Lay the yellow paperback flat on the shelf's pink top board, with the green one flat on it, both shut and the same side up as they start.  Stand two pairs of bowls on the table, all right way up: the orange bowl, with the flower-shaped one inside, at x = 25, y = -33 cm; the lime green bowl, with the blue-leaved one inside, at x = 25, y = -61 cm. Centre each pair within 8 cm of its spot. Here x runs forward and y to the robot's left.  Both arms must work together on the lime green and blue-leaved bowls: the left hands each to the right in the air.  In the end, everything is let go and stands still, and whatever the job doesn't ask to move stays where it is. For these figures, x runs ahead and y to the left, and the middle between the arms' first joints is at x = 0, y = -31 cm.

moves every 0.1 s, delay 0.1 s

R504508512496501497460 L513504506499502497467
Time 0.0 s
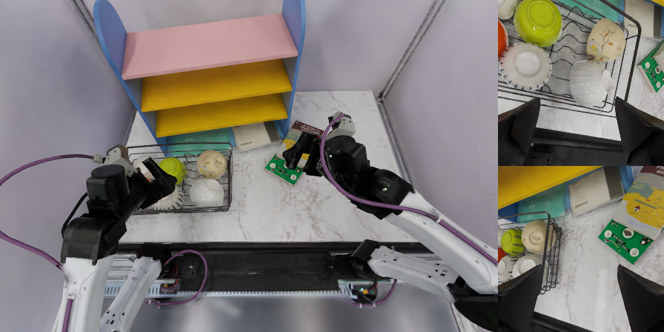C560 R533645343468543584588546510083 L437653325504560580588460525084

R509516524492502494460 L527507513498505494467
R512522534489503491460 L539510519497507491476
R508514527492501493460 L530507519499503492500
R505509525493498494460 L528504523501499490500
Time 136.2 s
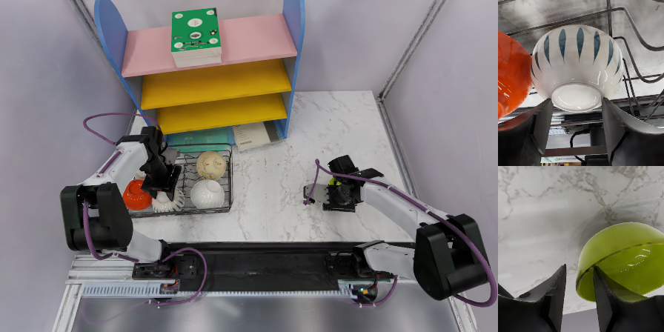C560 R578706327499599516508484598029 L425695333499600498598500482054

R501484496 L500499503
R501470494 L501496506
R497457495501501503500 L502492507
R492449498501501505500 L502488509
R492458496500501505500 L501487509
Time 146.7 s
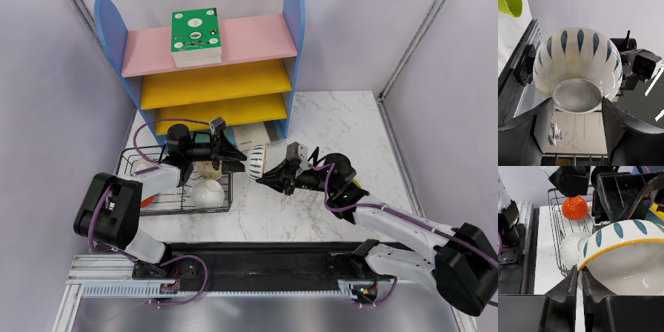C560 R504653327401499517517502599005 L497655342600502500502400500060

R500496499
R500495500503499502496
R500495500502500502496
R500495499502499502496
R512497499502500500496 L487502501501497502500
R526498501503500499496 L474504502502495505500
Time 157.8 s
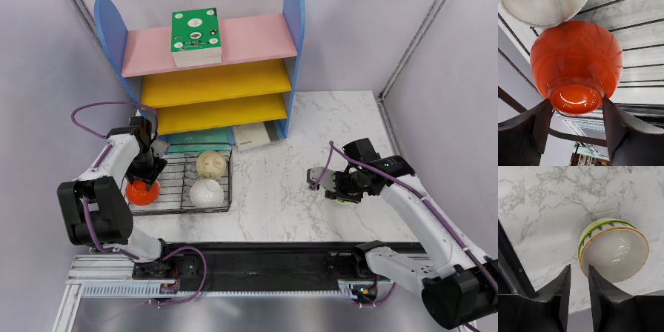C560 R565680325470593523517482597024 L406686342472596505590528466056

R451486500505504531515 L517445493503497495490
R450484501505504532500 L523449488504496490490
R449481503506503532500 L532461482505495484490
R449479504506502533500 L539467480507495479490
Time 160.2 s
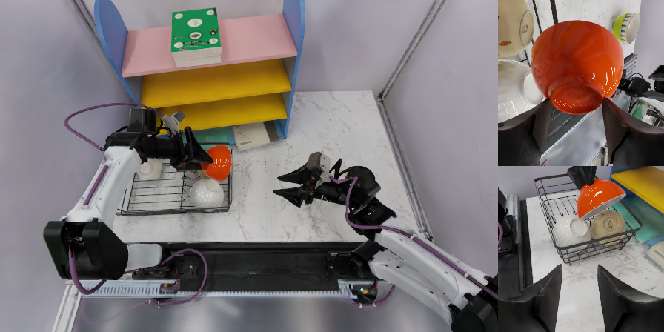C560 R518653323405501530530501595038 L468661346575559530563423494056

R501501502 L552473491497512462490
R501502502 L550472491497513463490
R501502501 L537471491498512471490
L532473491497514473490
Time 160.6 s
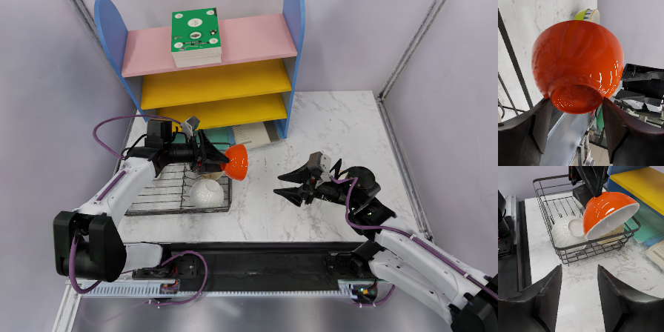C560 R518653324405501531531500595038 L483662346590535524537407496055

L527474491497514476490
L526479488497515477490
L520482485497514482490
L516480485499514484490
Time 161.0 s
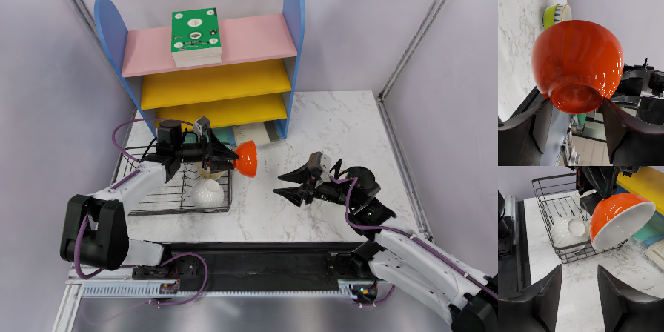C560 R518653324405501531531500595038 L489661347596522519522403498055

L513478485500513486490
L513481484500513488490
L512486483498513489490
L511488483498513490490
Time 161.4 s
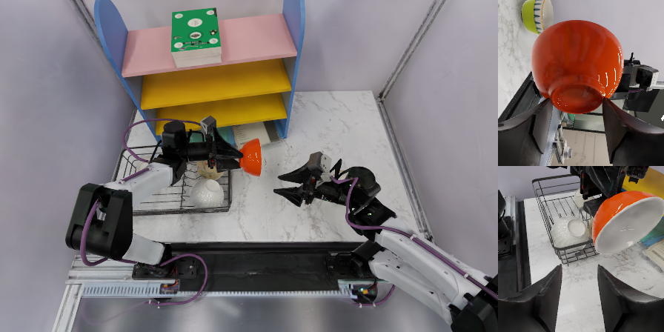C560 R518653324405501531531500595038 L493658347598511514512401498055

L510489484498513491490
L508489485498512492490
L505489485499510494490
L502490486500508496490
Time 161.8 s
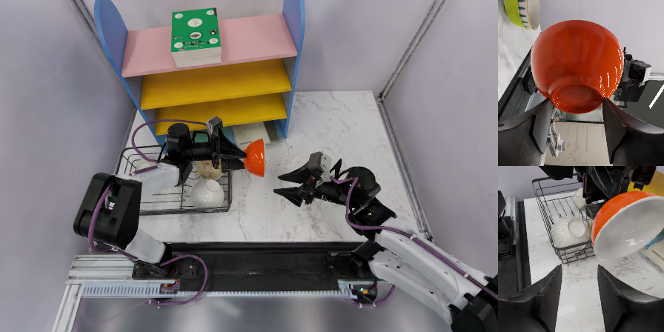C560 R518653324405501531531500595039 L496657346600504507504400500055

L501492487500507498490
L501495487500506499490
L501496488499506499490
L500496490499505499490
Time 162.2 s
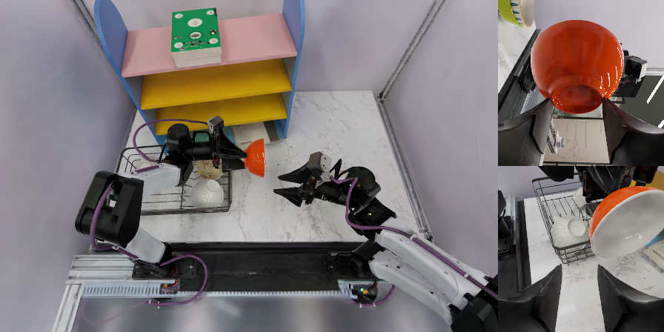C560 R518654324405501531531500595039 L497656344600502504502400500055

L500497492500503499490
L499498496
L500498498
L500498500
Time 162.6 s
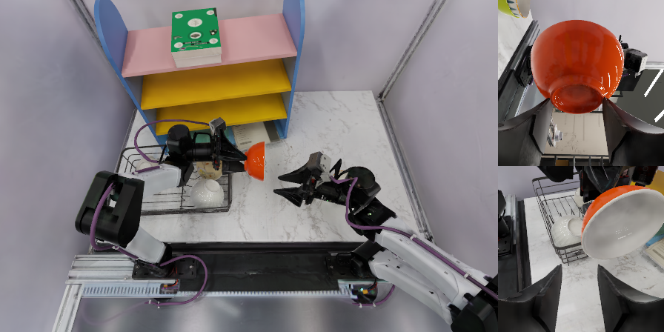C560 R518654324405501531531501595039 L497656342600502501502400501055

L500497501
L500498501
L500498501
L500498501
L500498501
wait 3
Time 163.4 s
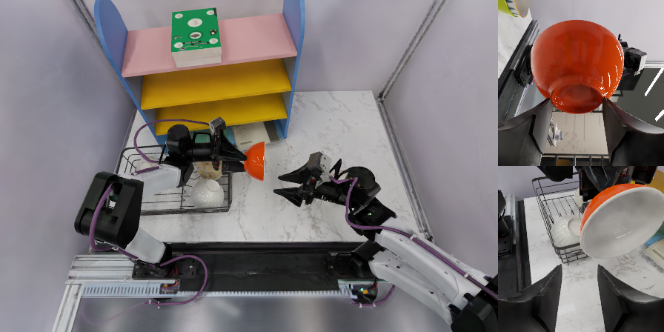C560 R518654324405501531531500595039 L497655342600501501501400500055

hold
R489498504500501501500
R481498506500503502500
R475496508500504502500
R477492512501505503500
R486484513503506505500
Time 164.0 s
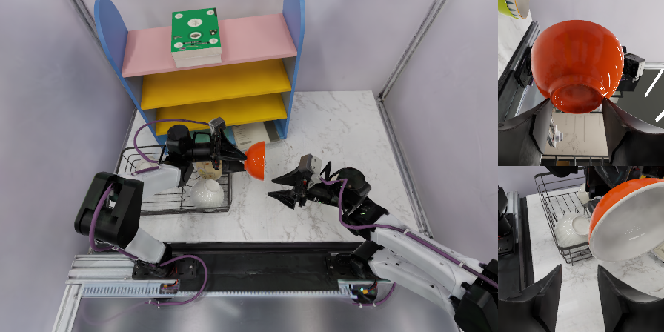C560 R512659323405506530530504595039 L497655342600501501501400500055

R488476513505506507500
R488471511506504507500
R486473510505503507500
R486475510504502506500
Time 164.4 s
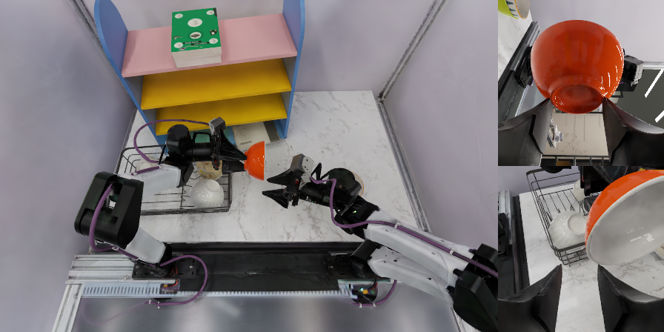C560 R509659325406506533534503594039 L497655342600501501501400500055

R487475509504502506500
R487476508504501506500
R488475508504501506500
R490476506504501506500
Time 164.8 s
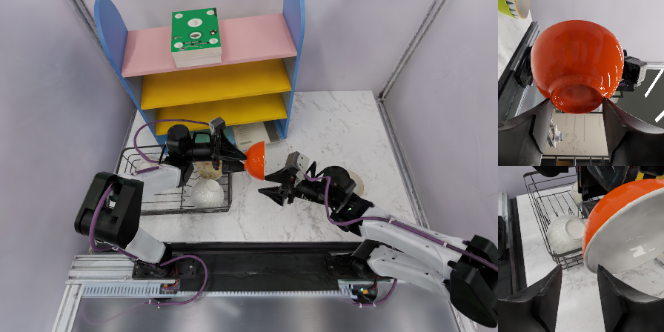C560 R507659327406506534534502594039 L497655342600501501501400500055

R492477505504501506500
R494477504504501506500
R495477504503501506500
R495478504503501506500
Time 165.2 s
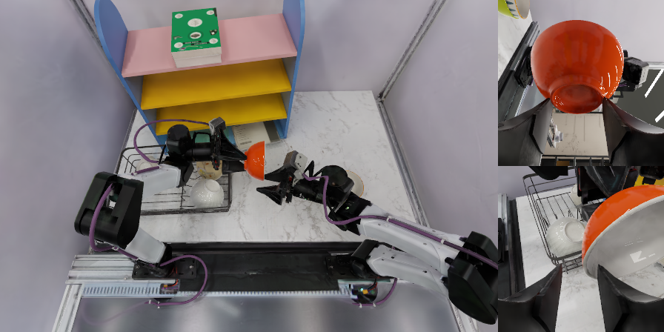C560 R506658327406505534534502594039 L497655342600501501501400500055

R495479504503501506500
R495481503503501505500
R497487502502500503500
R499494501
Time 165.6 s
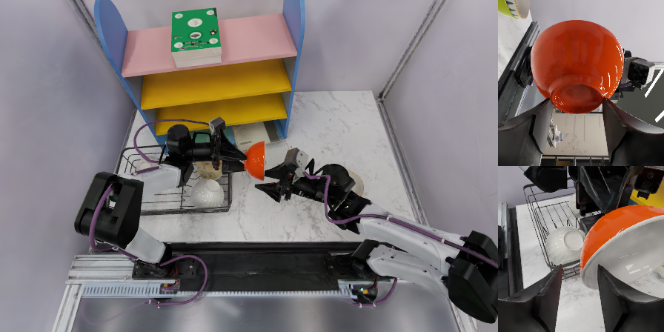C560 R505653328406500535535500594039 L497655342600501501501400500055

hold
R500502500
R501503500
R501502500
R501502500
R500502499
R500502499
R500502499
R501502500
R500502499
R500502499499500500467
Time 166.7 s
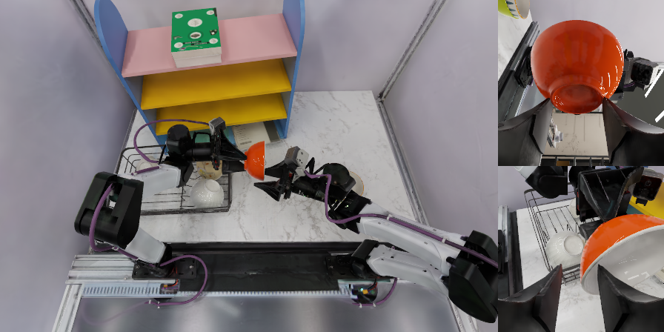C560 R505652328406499535535500594039 L497655342600501501501400500055

R500502499499500500467
R501502500499500500477
R500502499
hold
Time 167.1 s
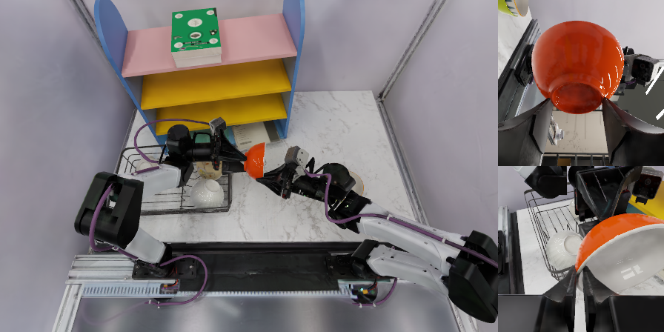C560 R505652328406499535535502594006 L497655342600501500501400500055

R500502499
R500502500500500499493 L500500501499499501514
R501502500500500500493 L500500501499499501514
R501501500501500500495 L500500501499499501513
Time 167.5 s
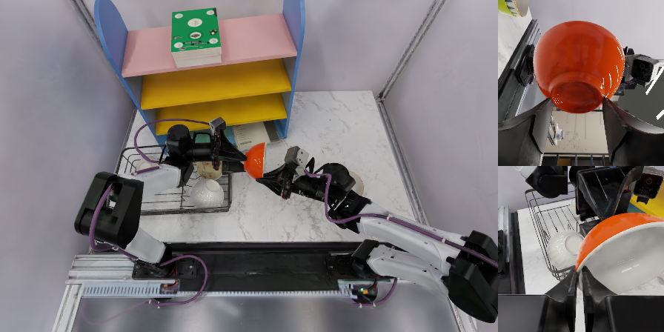C560 R505654328406501535535503594005 L497655342600501500501400500067

R500497500
R500496500
R500496500
R500496500
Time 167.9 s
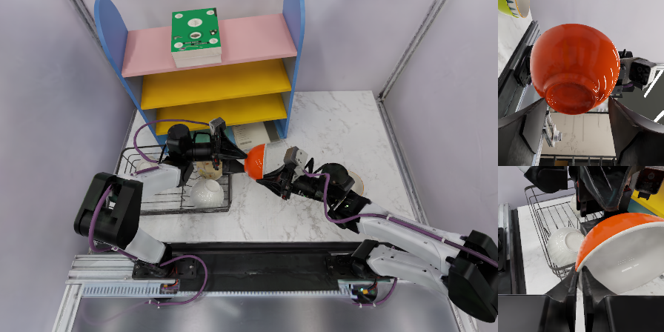C560 R505654328406501535535503594005 L497655342600502501502400502069

R511497499503500500496 L485501501502498501500
R523499499503500498496 L470503503503496502500
R522498498503500498496 L471503503502496502500
R519504497505499491496 L466509504502492506500
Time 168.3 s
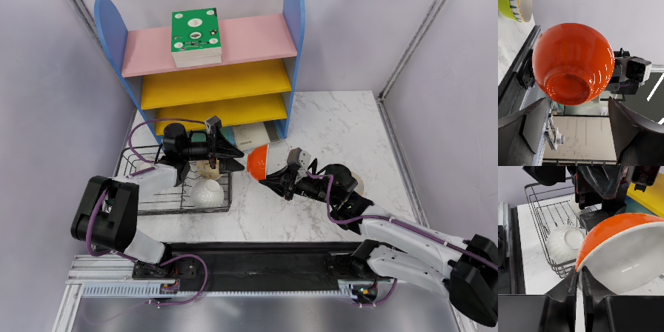C560 R508654328407501536536501593005 L492654344600503506503400498069

R512510494506496484496 L467517503501489509500
R510520493507494477496 L460521504500485513500
R510519495508494474496 L455522508501481515500
R508514497510493474496 L455524508500482518500
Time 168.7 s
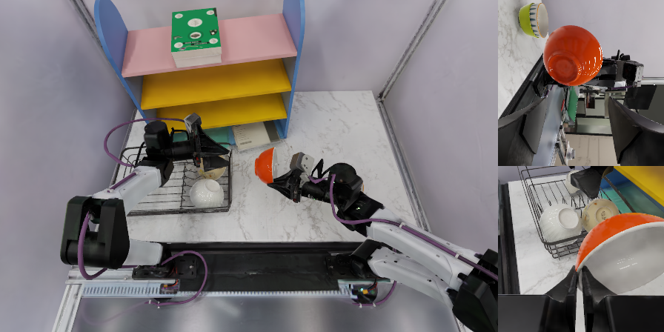C560 R513661327407517534533492594005 L479654348597511524513401492069

R508514497511492474496 L456526508499483520500
R507517498510492474496 L455527507498484521500
R507521498509492473496 L455529504497485522500
R505515498507494479496 L469525499496491516500
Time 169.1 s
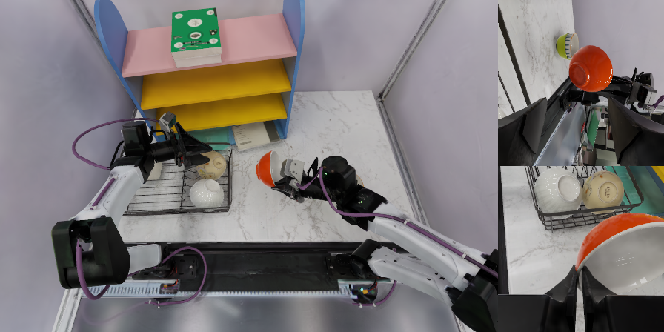C560 R515667327411536529522478595005 L465657352586527543533406492069

R505513499507494480496 L468524498496492517500
R505511500508493479496 L466523498496493518500
R502504501507494484496 L471519498497494514500
R503505502507494482496 L466519499497494516500
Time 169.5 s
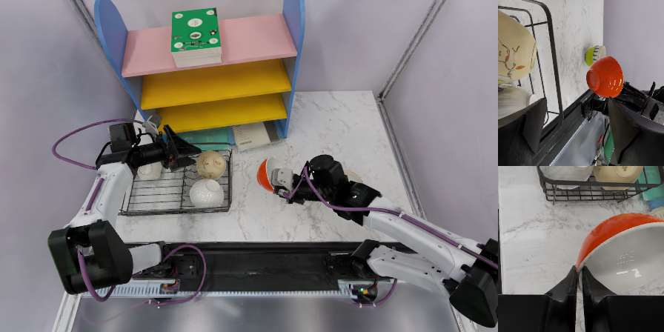C560 R516673326418550526512471595005 L456660353577539551548412496069

R504507502508493481496 L465522498496494518500
R503504502507494484496 L472518499496495515500
R504506502507494482496 L467520500496495517500
R506507502507494480496 L465524499494495518500
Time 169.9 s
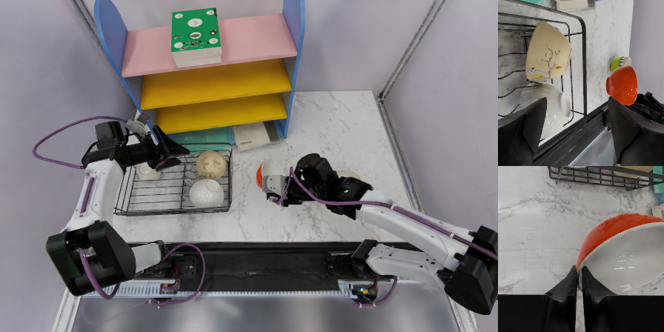C560 R517678326426563523500466594005 L445663354564552557564423500069

R504504503506494483496 L470522499494496515500
R505505503506493482496 L464524500493496516500
R507507503507493480496 L463528500492497518500
R505504502506494483496 L468525500492497514500
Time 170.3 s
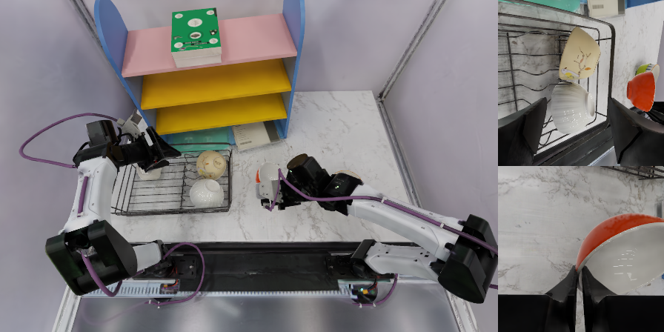C560 R518681326435573522489463592005 L436666354552562559575434504069

R505506502506493482496 L465526500492497516500
R508507503506493480496 L463526499491497518500
R507504504505494483496 L468523500492498515500
R507506504505494481496 L464525500491498516500
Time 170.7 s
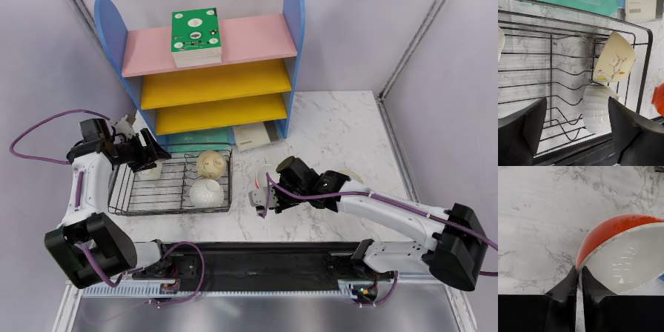C560 R518686327446582520476462589005 L426670355537572558586449509069

R509508504506493479496 L461527499490498518500
R507505503505494482496 L467525499491498515500
R508508503505493481496 L465525500490498515500
R509507503504494482496 L467524500491498515500
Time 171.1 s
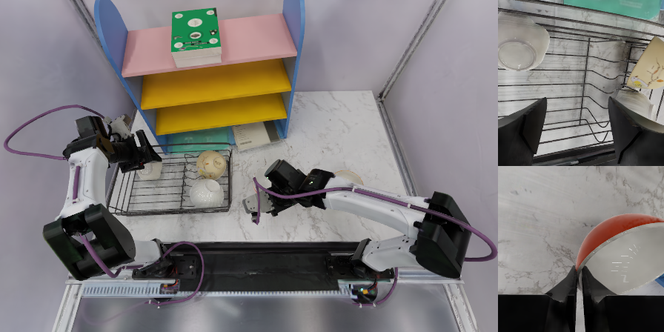C560 R519691327460589520463464586005 L415674355521581555593467513069

R509506504504494481496 L466523501491498515500
R508502502503496485496 L475520500493499510500
R508501502503497487496 L478517501494499509500
R508500502503497488496 L479515503495499508500
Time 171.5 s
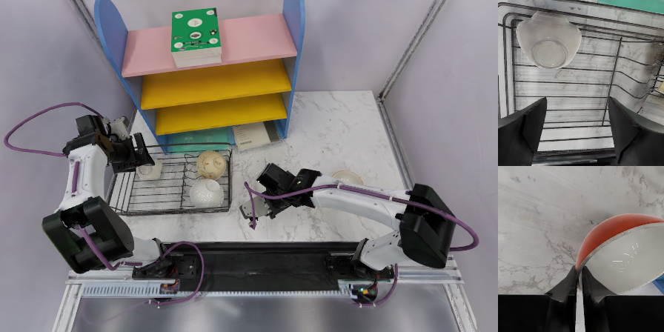C560 R519694328469593520455467583005 L408678355510586550596479516069

R507500502503497488496 L480515504495499508500
R507500501502497488496 L482515505496499507500
R508499501502498489496 L483514505497499506500
R508498501502498490496 L484513505497499505500
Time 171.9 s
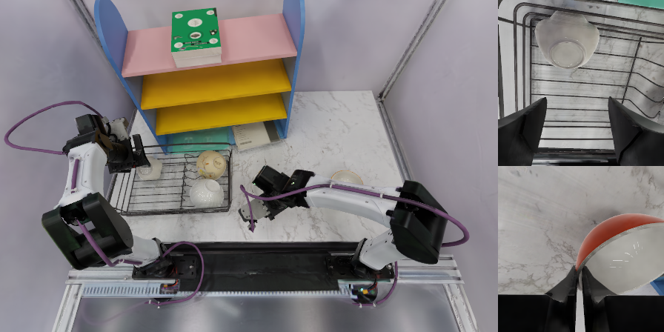C560 R519697328476595520449470581005 L403679355502588547598489517069

R508498501502498490496 L485513506498499504500
R508498500502498490496 L485513506497499504500
R508497500502499490496 L487512506498499503500
R508495500502499492496 L490511506
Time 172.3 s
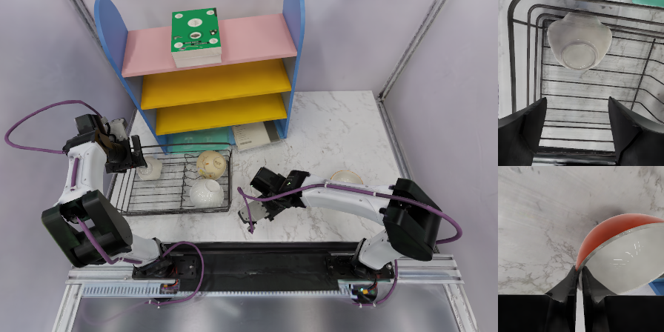C560 R519698329479596520447471580005 L400680355498589545598493517069

R508494500502500493496 L493510506
R508493500501500494496 L495510506
R508493500501500494496 L496510506
R508493500501500494496 L496510505
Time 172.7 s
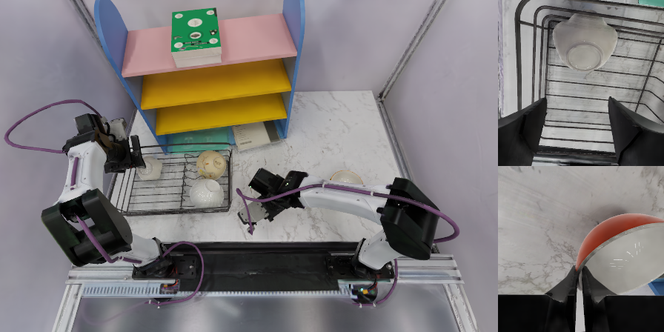C560 R520698329481596521446472579005 L399681355497589545598495517069

R507494500501500495496 L497509504
R507497498500500495496 L498505503
R507500498499501496496 L500502501
R505501498
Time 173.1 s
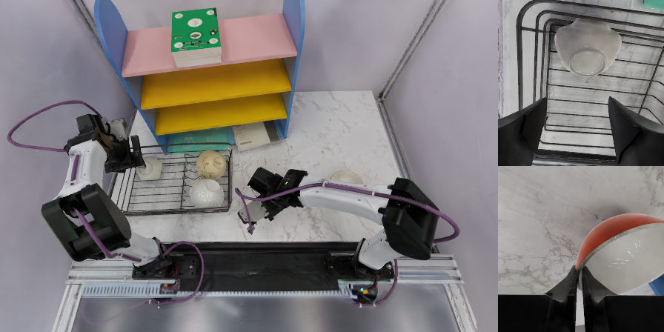C560 R521696329484596522444473579005 L398683356497589545598495518069

R502501499
L502501499
L502501499
L502501499
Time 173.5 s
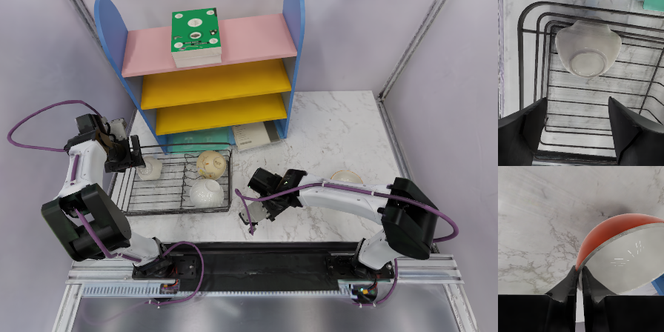C560 R522697328486597521444474579005 L398683357496589545598495518069

L502501499
L502501499
L502501499
L502501498
L501501499
R499509501498500502496 L504511503501501500500
R499517502496500503496 L506521508502501499500
R499517501496500503496 L506521508
R500519499496499503496 L506521511503500499500
R503519497496499502496 L506518515504500500500
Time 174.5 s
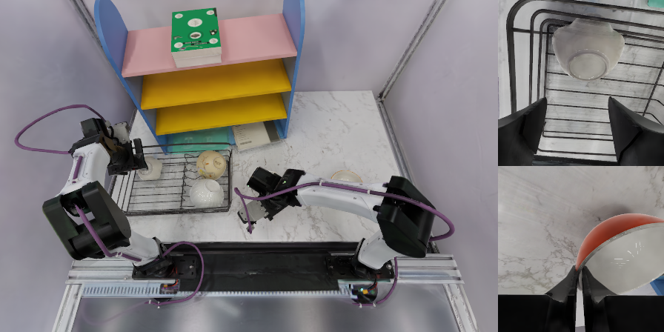C560 R520699329484596521446474580005 L399688357497590544598494518069

R503519496496498502496 L507518515505500500500
R503517497496498501496 L506514512504500500500
R503516497497498501496 L504512511503500500500
R503515497497498500496 L503510510503499500500
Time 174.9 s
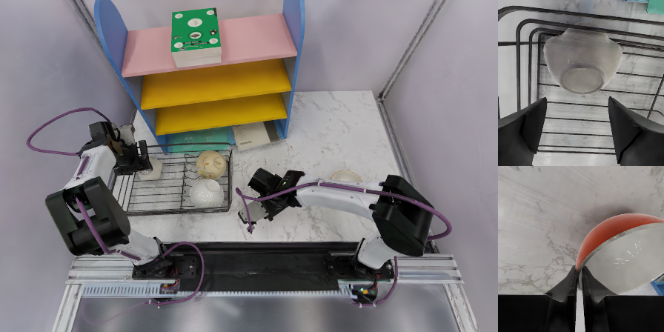C560 R520701329483597520446474580005 L400692359497588547598494517069

R504515496498498500496 L503511510
R505515496497498500496 L504512508502499499500
R505513496497498500496 L503509506
R505511496497498500496 L503508506
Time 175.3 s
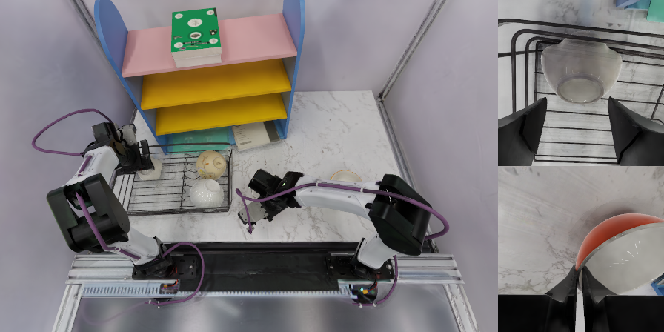C560 R520703329483596520446474580005 L400695361497588548598494517069

R504510496498498500496 L503508506
R505509496498498500496 L503510506
R505509496498498499496 L503509505
R505509496497498499496 L503506503
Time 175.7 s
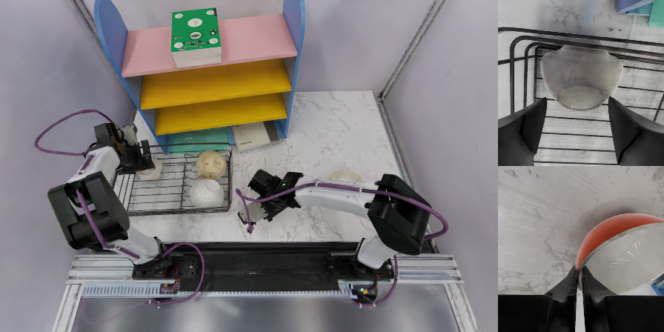C560 R520704330482596520447474580005 L400697362497587549598494518069

R505507496498498499496 L503503502
R505507496498498499496 L503503502
R506507495498499499496 L503503502
R506507495497499498496 L503503502
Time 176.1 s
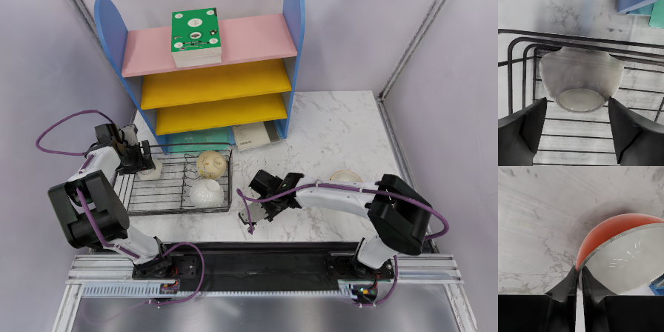C560 R520704330481596521446472579005 L400697363497587549598493518069

R505506495497500498496 L503503502
R505506495496500498496 L502502501
R505506494496501498496
R505506494496501498496
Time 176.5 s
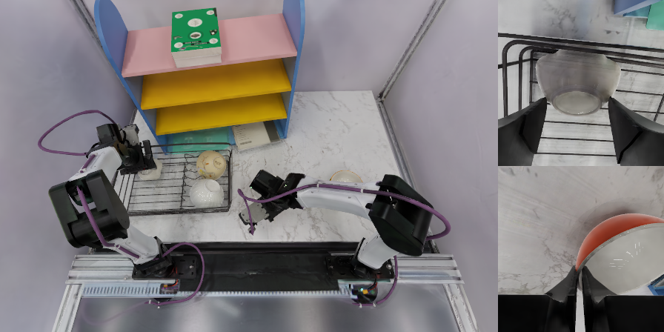C560 R520704330480596521445472579005 L401698363497587549598493518069

R505506494497501497496
R505506494497501497496
R505506494497500497496
R505506495497500498526 L499501499500500500472
R504505495497500498526 L500501499500501500472
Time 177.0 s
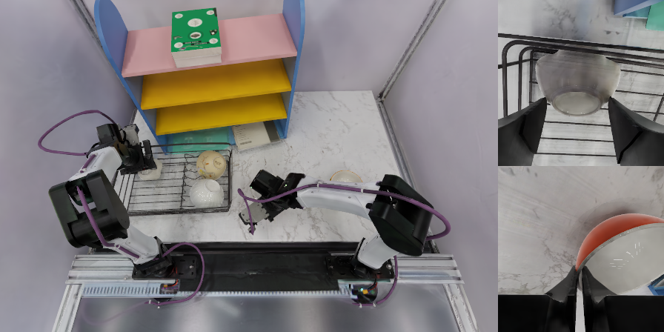C560 R520704330480596520445472579006 L401698364498587550598492518064

R503504496498500498523 L499501499500500501478
R499496500 L499503498499500501483
R497493502 L499504497498500501487
R498493502 L499504497498500501489
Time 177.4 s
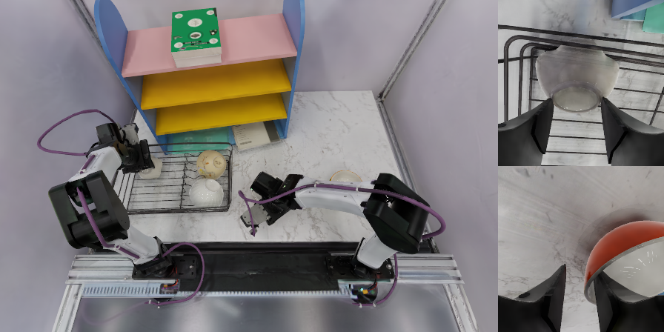C560 R521707328483597517444476580030 L401697364498586551598492517053

R498493503 L499504497498500501489
R498493503 L499504497498500500489
R501479501 L500500497494500500490
R503465498 L500497498490500500490
R501452498501502505500 L500494497487500500490
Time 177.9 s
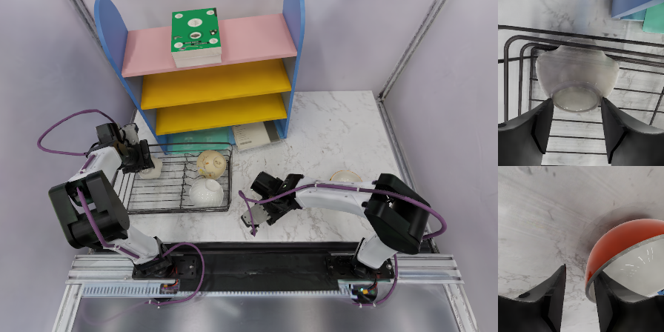C560 R523705328484597516444478580030 L401697364498587549598492517053

R497446499501503508500 L500492496485500500490
R496456500500502508500 L499491495488500500490
R493470498498504512500 L499489493487500500490
R491480497496505517500 L499486491487500500490
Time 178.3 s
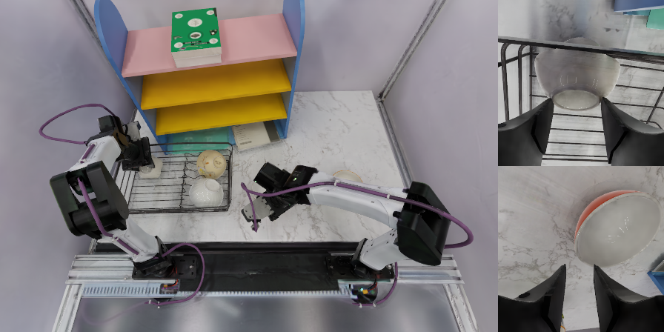C560 R522692327479596518447473581030 L401697365499592539598494518053

R487483498495507523500 L500483487488500500490
R484482498495508527500 L500481483490500500490
R480483499496508529510 L501478479494500500490
R476482500496507531510 L501475477497500500490
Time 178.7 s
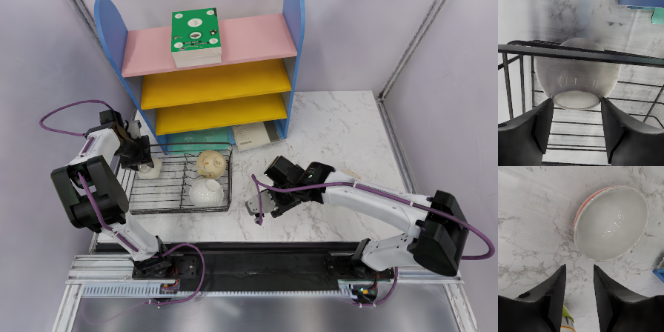C560 R523686326464592515459470586031 L401696364498595531598496518053

R475480502496507532508 L502466477502500500490
R474478503496507532500 L502457476507500500490
R474475504497506532500 L505447475511500498490
R474474504497506532500 L507442476515499496490
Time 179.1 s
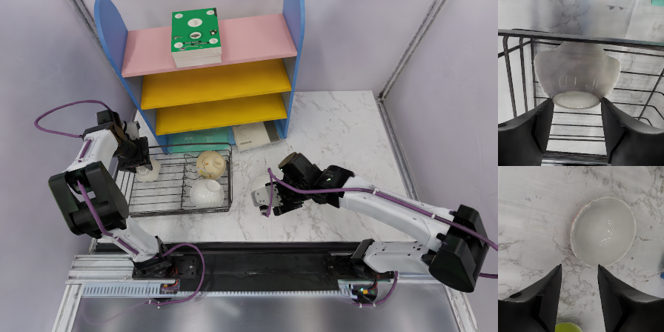C560 R520683325445582515475467591039 L401691359498595531598496519053

R477478504499504526500 L509451484513500496490
R478478505499503525500 L521457486512501490490
R479476506499503525500 L532462487510501484490
R482478506499503524500 L534466487508501482490
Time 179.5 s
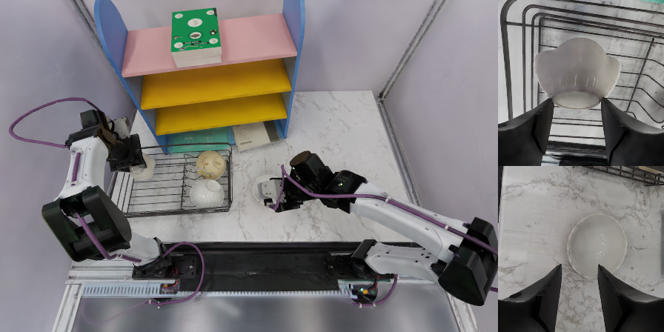C560 R517678324429569516490468594039 L404679354501591541598490519053

R483474506499503525500 L539462488509500478490
R483471506500503527500 L543458489511499476490
R484473506500503524500 L539460492510499478490
R485471506500503525500 L542458494511500477490
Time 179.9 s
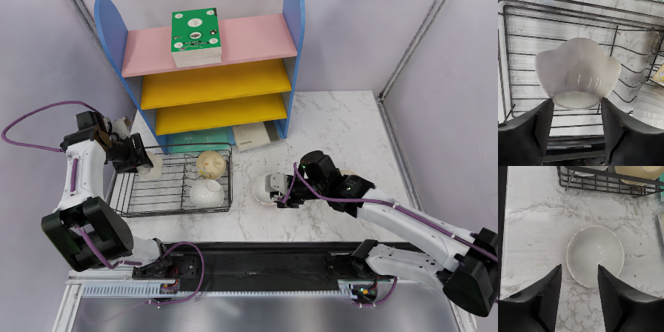C560 R516675324419556518502472596039 L413673352516587546595473518053

R486468506500503527500 L546457495511501475490
R488472506501502524500 L540461497510501478490
R489469506501502525500 L545460497511502476490
R489465506501502526500 L549460497511503474490
